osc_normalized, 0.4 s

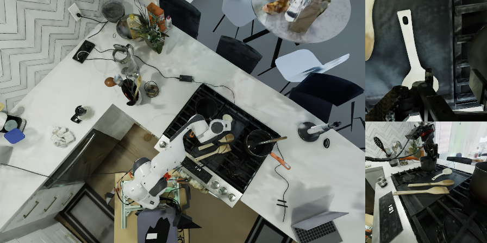R 446 -551 162, 25 -18 -95, 75 65 8, 43. Camera 155 -284 1491, 24 -2 -97, -7 -100 0

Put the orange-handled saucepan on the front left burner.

[0.193, 0.099, 0.058, 0.200, 0.118, -0.146, 0.00]
